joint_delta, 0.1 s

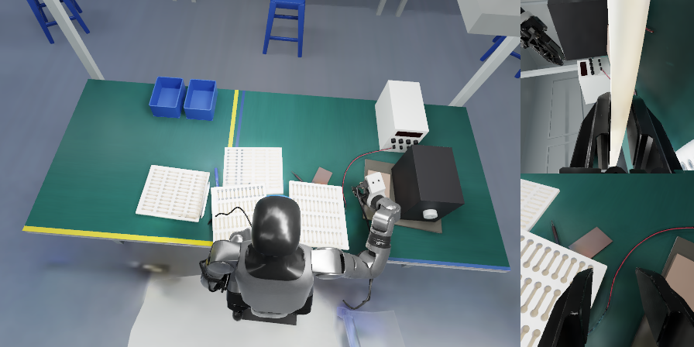R joints -17 -50 -33 -15 16 63 60, 301 -281 171, 73 36 -58, 44 -90 0, 36. L joints 0 19 -27 -26 83 -36 -14, 179 -75 88, 41 -89 -20, -1 22 -98, 10. Camera -188 42 1165, 46 2 -89, 9 -100 2

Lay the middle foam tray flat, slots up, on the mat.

R500500500500500500500501 L436457436571518472465490
